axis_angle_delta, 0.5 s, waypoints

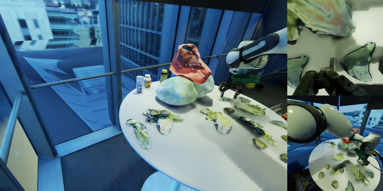R 682 -345 22, 0 -1 -100, 66 75 -1, 76. Camera 312 557 444, 73 -48 -48, -53 -85 5

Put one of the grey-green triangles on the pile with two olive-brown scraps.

position: 0.5 -0.1 -0.5; rotation: 0.32 0.10 0.94 1.1; gripper: 7.5
